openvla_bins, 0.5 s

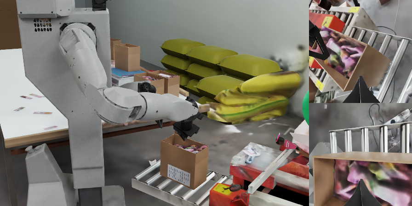R 142 163 1704, 1 68 73, 74 48 -46, 0. L 29 109 1769, 29 84 -46, -84 45 29, 0. Camera 839, 0 -94 -34

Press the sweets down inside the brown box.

123 168 148 129 128 129 0 128 128 128 128 128 128 0
